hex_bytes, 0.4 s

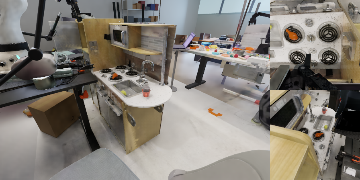R -418 7 1064, 21 98 1, -52 10 85, 75. Camera 447, 0 49 87, 100 0 0

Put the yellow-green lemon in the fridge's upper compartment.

8037F4803808800800276
